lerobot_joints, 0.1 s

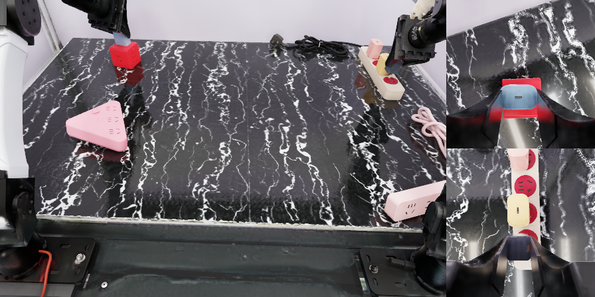R joints -16 119 84 -8 -13 -8, 526 -420 85, 76 2 -65, -2 -100 -6, 28. L joints 5 138 118 -18 21 15, 634 315 98, 76 -28 -59, -35 -94 0, 42. Camera -201 4 464, 71 1 -70, 3 -100 1
{"right_j1.pos": -16.1, "right_j2.pos": 118.8, "right_j3.pos": 83.9, "right_j4.pos": -7.6, "right_j5.pos": -13.2, "right_j6.pos": -7.5, "right_grip.pos": 31, "left_j1.pos": 5.1, "left_j2.pos": 138.5, "left_j3.pos": 118.0, "left_j4.pos": -18.5, "left_j5.pos": 20.5, "left_j6.pos": 15.5, "left_grip.pos": 48}

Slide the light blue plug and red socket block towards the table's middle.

{"right_j1.pos": -16.1, "right_j2.pos": 118.8, "right_j3.pos": 83.9, "right_j4.pos": -7.6, "right_j5.pos": -13.2, "right_j6.pos": -7.5, "right_grip.pos": 16, "left_j1.pos": 3.4, "left_j2.pos": 135.5, "left_j3.pos": 116.5, "left_j4.pos": -19.9, "left_j5.pos": 18.6, "left_j6.pos": 14.2, "left_grip.pos": 34}
